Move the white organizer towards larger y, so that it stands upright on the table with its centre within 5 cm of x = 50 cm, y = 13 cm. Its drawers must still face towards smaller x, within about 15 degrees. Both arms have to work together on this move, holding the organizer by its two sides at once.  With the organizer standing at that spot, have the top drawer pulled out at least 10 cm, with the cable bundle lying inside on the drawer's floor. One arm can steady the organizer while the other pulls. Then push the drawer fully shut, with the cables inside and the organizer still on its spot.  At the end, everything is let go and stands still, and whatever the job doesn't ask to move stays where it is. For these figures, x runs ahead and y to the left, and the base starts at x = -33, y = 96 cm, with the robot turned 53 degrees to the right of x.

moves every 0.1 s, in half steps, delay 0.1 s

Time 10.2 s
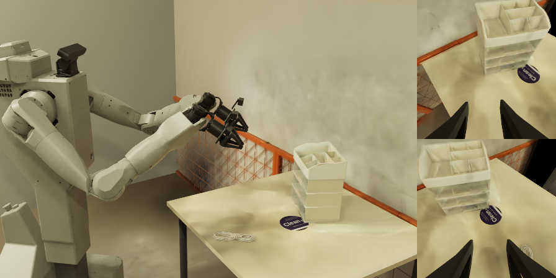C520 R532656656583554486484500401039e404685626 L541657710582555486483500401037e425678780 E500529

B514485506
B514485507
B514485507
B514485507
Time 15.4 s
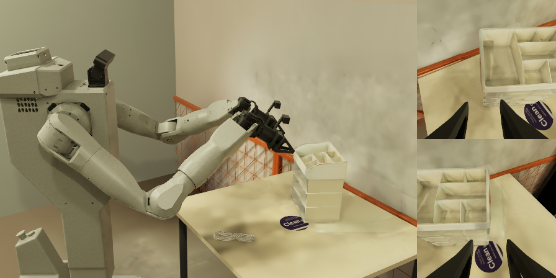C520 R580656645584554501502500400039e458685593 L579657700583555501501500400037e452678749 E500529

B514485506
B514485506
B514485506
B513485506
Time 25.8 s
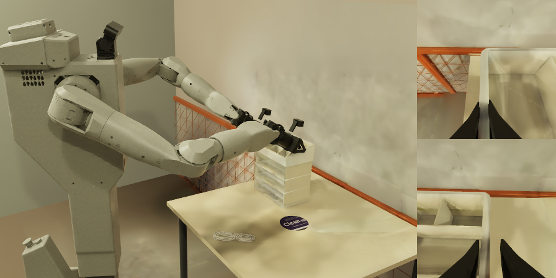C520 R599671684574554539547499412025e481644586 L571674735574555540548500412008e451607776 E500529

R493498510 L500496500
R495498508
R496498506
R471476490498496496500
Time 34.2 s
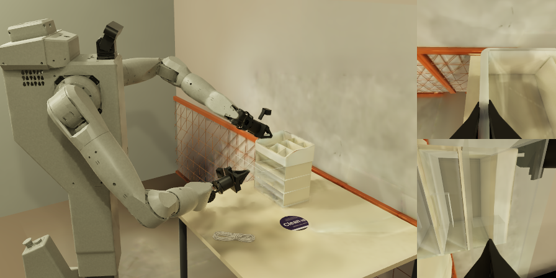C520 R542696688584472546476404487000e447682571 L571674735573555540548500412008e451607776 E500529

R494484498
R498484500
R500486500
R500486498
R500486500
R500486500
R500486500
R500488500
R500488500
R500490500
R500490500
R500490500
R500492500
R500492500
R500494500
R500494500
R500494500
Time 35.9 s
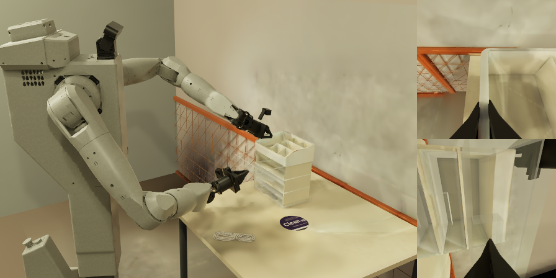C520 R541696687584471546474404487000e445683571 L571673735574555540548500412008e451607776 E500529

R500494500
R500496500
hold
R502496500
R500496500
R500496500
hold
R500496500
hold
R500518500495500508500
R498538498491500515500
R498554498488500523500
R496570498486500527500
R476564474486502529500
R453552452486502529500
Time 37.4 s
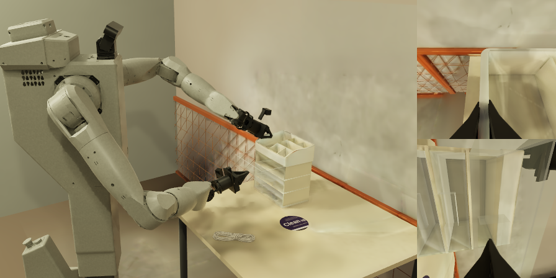C520 R541698688586479547481402491000e446682569 L571673735574554540547500412008e451607776 E500529

R461540457490500521500
R482540443491504519500e468500449 L500496500500500500523
R491536431491506519500e464500445 L500496500500500500523
R485534437493504518500 L500496498500500500519
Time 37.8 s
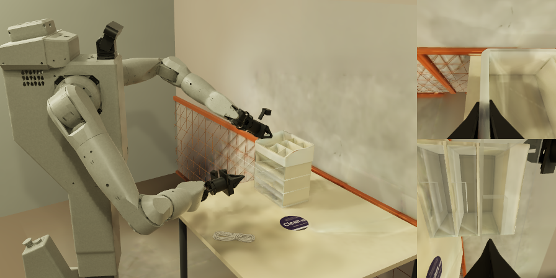C520 R536699680588488546489401495000e443681559 L571673735574554540548501412019e451607776 E500529

R495538431493504516500 L483484489
R505532426495506514500 L463472479496506500500
R502532450495504514500 L469474484
R500536472495502514500e465456507 L486484501502494500500e500458496
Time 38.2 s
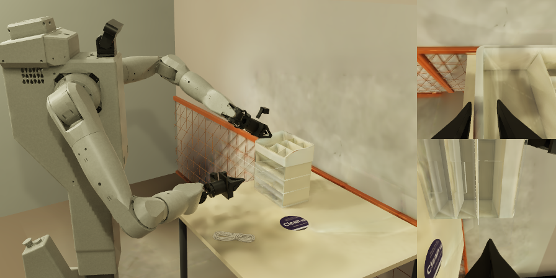C520 R536698668589490544490400497000e439678551 L568671731575555537545499411030e450604777 E500529

R501534464497502514500e459444509 L482480497500498500500e500448496
R492530475497502514500e460434519 L481480491e503442490
R491530483495502514500e466428526 L485488491504494502500e509442485
R493530489495502514500e469428534 L490492495506494502500e514446479
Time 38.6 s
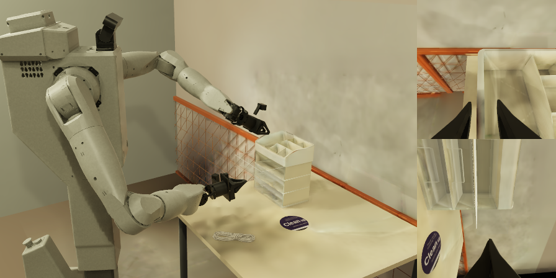C520 R537697664589490543490401496000e436674549 L566667731576554536545498411030e448600778 E500529

R501526464497504512500e464420523 L481490485502498502500e509442483
R498528468497502514500e462414529 L479490482504494502500e512438477
R500530450497504516500e458408521 L472484468500502502500e510432479
R499528460495504514500e462410531 L480486472506496502500e514434473
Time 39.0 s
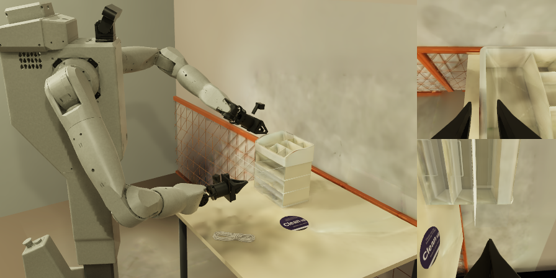C520 R538696659590490542491400496000e434666550 L563666730575555536545498411030e448596778 E500529

R502522448495504514500e464406525 L472482470502502502500e510432477
R499528462497504512500e465406542 L482488479e514434471
R494530475497504512500e466402558 L485494487508494503500e519432463
R491534487495502514500e467402568 L491494489508492503500e521432457
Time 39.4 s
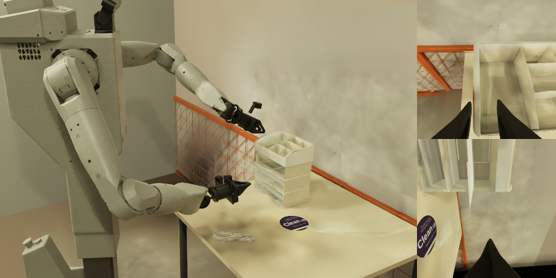C520 R541695651591490540490401497000e432659549 L560664726576555534543497410030e448591777 E500529

R494524469497502514500e464398558 L484496467506496502508e523434454
R498516442499504514500e463392543 L474500442504502504508e524438450
R504514422497506514500e463388535 L467506427504506504505e524442446
R503524436495506516500e469406538 L474502446504504504500e519450453
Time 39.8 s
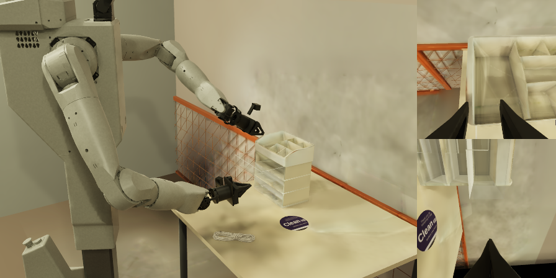C520 R540694649591490540491400496000e430653550 L558664722576555534542498409037e450588775 E500529

R503524434495508514500e472422528 L476506446504504504507e517460457
R497522436497506514500e473434514 L476508438504506504507e517472459
R495520431497504514500e475432510 L473512426504508504505e518476451
R492522447497504514500e479448509 L476510440502506504500e513482463
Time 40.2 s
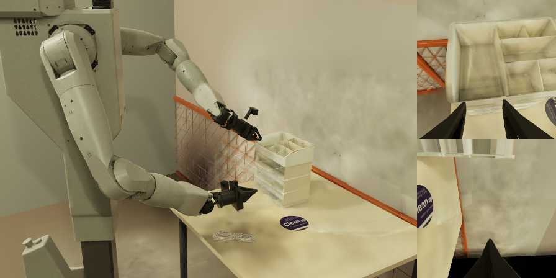C520 R545693633593492536492400498000e427642549 L553667709577557529536500407043e452585768 E500529

R498520444497506512500e484460495 L478508442502506502506e510490471
R501516434497506512500 L476510438500510502506
R501514428497506514500e483482459 L471516428500512504500e509512481
R496524440497506514500e483498461 L478514448500508504500e507516490
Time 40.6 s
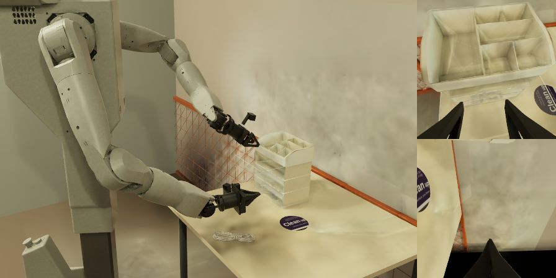C520 R547691624594492533492400499000e425635550 L550669699578557526532501405049e455584762 E500529

R497524438497506514500e484490469 L476518444498510504505e505514480
R499526430499506514500e485492463 L474522442500510504505e505520482
R498532418499506514500 L471532436500512504500
R497536438497506512500 L478526448500508502500
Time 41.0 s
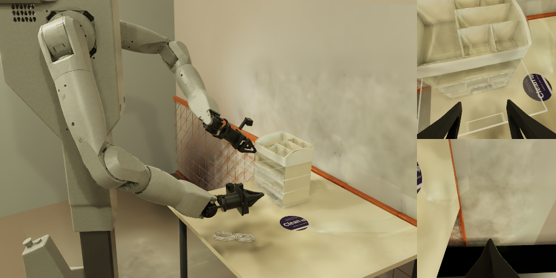C520 R549687613595493531493400498000e423631544 L546672688578559520525500403053e456586758 E500529

R499534436497506512500 L472534444500508504500
R499534430499506514500 L468536444500510504500
R502532420499506514500 L465540435500512502500
R499534436497506512500 L473532452500508502500
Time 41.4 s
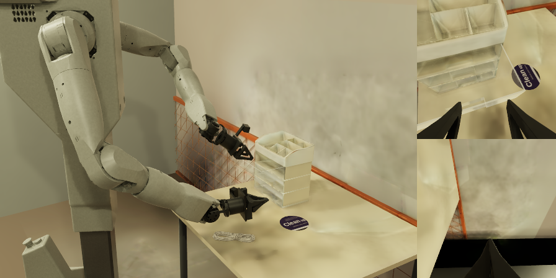C520 R552686602596493528493400499000e423629540 L542676679578560516520500402053e457589754 E500529

R499532436497506512500 L471536452500506504505
R499532430499506514500 L470540450500508504505
R502530418499508514500e480496476 L466544441502510502500
R497536436497506514500e481502485 L475532454500508502500
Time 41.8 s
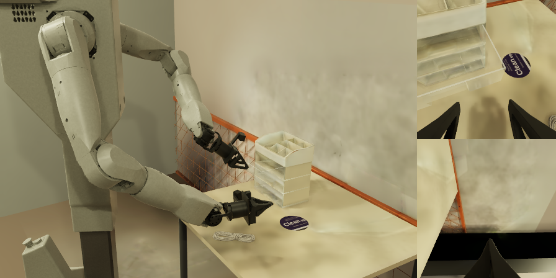C520 R555683589597494524494400499000e422626535 L537683668578561511513500401057e457595749 E500529

R494536439497506512500 L467540452500508504500
R493540435499504514500 L465544451500508504500
R500536424499506514500 L462550445500510502500
R499534434499506514500 L469540458500508504500e465562481
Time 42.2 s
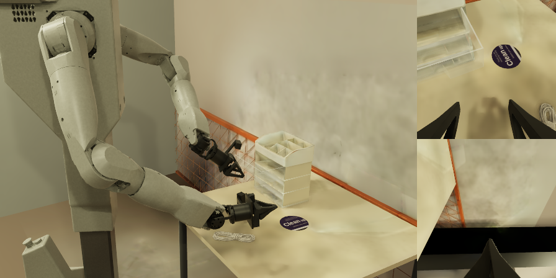C520 R557681579597494522494400499000e420625532 L532689659578562507508501400057e456600744 E500529

R493538457497506512500 L467540454500508504500e455570481
R487542485499502512500 L459550453500508504500
R486542497501502512500 L447570454502508506500
R486540499501500512500 L463546459500506504500e460558477
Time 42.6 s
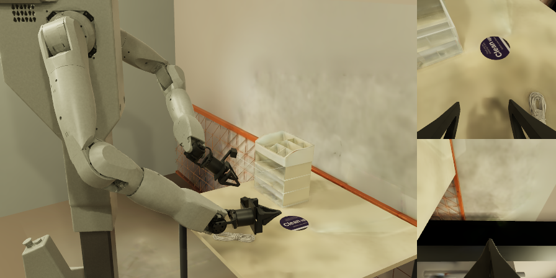C520 R558681571598495519494400501000e420623529 L526695651578563503503501400057e451610739 E500529

R488540497501502512500 L472532448498508502500e450566474
R488540493499502512500 L464544449500510504500
R490530495499500508500 L445568450501510508500
R492522497 L457548459500508506500e454554473
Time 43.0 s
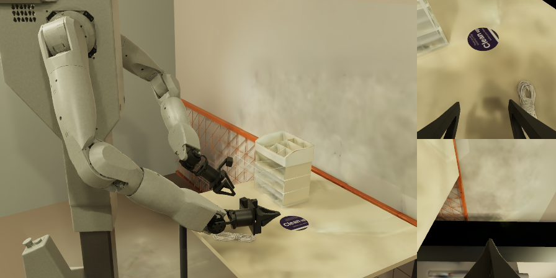C520 R557683572598498519497400500000e420624530 L522701642577563499498501400057e444619734 E500529

R498512496 L471532452498506502500e444560468
R500506498 L465542451500508502500e445558462
R500506500 L447564450501510508500
R500504500 L451552454499508508500
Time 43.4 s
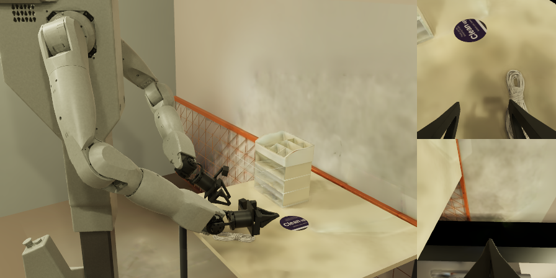C520 R557685572598499519499400500000e419624530 L517708634577564495493501400057e437628727 E500529

L471532460500506502500e462536469
L484522467500504500500e458536471
L478528474500504502500
L464536473500506506500
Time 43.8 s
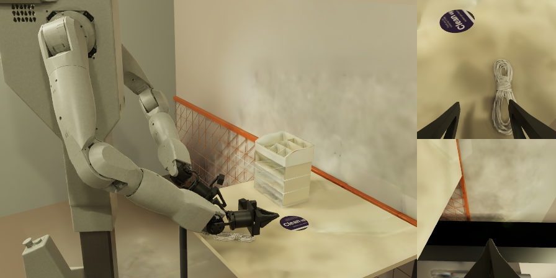C520 R557685572598499519499400500000e419624530 L514711628577564493490501401057e431633722 E500529

Re492510505 L474528478
Re492510505 L489516483e473522482
R496508504 L489514483500504502500e469522484
R496506504 L487514483
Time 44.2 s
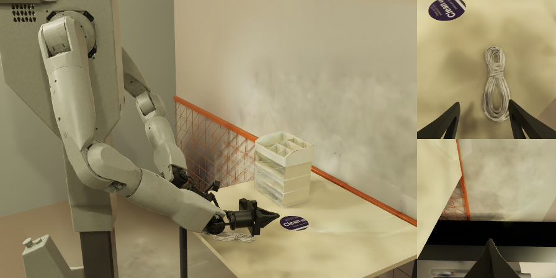C520 R557685571598499519499400500000e419624530 L510715624575566491487501401057e428636719 E500529

L475524484
L481522485
L491514487
L493508491e484512495
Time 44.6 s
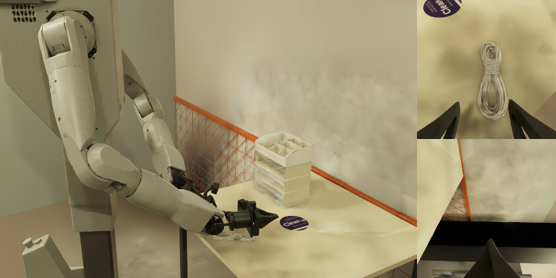C520 R556685572598500520500400500000e418624530 L508718622574567490486501401057e425637717 E500529

L494504494e484512499
L490508497
L488510495
L494508498
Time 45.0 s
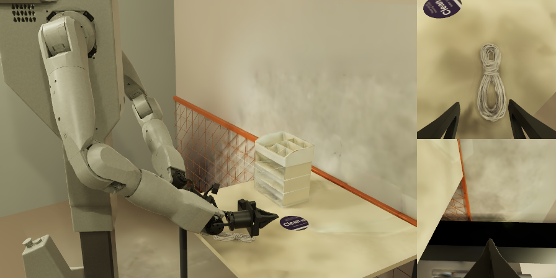C520 R556685572598500520500400500000e418625530 L508718621574566491486501401057e424638716 E500529

L498506498
L498504498
L498504498
L498504498
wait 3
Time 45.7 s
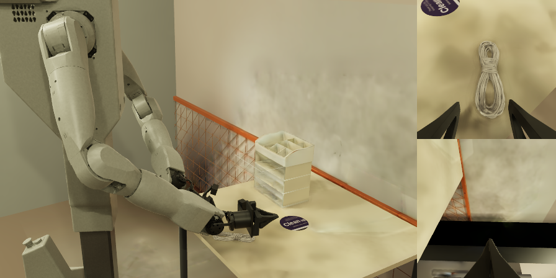C520 R556685572598500520499400500000e418625530 L507718621574567490486501401057e424638715 E500529

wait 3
L527516494
L551532486
L551528486500496498500
L549522484e504506442
L549522482e502506442
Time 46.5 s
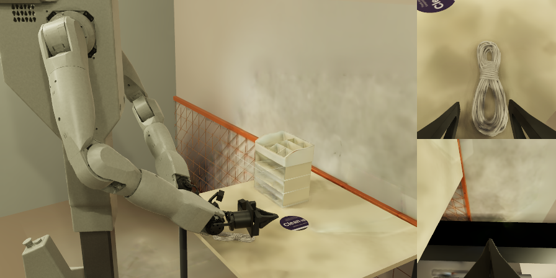C520 R556685572598500520499400500000e418625530 L514724619574567490486501401057e425638708 E500529

L537526489500496500500
L523526490
L521524491
L520518495
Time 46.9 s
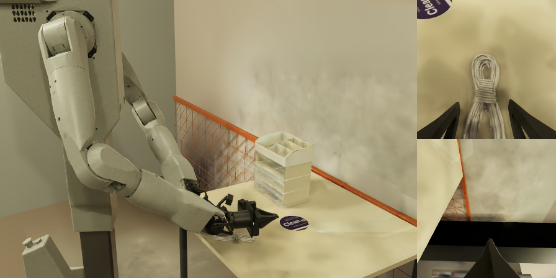C520 R556685572598500520499400500000e418625530 L521728616574567491487500401057e426638699 E500529

L516516499
L512516501
L512514501
L512514501
